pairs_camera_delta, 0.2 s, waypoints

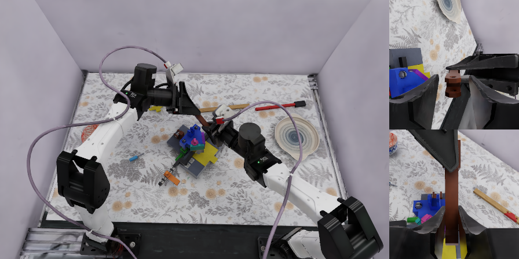R 40 -14 791, -71 -52 47, 68 -68 27, 16. L 0 -63 776, 92 3 39, 38 3 -92, 43. Camera 909, 0 -46 -89

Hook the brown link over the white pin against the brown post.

R: grip=-16 | L: position x=+1 y=+0 z=+1 rotation rx=-0.1 ry=+0.2 rz=+0.2 grip=+1
